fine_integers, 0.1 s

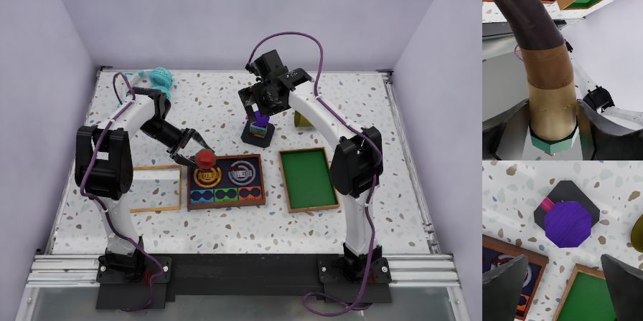R 439 -57 145, 45 23 -86, 44 -90 -1, 85. L 265 111 173, -31 -79 -54, 76 -54 36, 49. Camera -170 24 964, 48 -1 -88, 0 -100 1
43949,-5719,14531,-28448,-6543,-7703,8534,26522,11148,17322,21087,8398,-8509,4923

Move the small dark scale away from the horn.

44610,-5895,13390,-28521,-6624,-7366,8574,26709,11046,17419,21014,8463,-8474,698
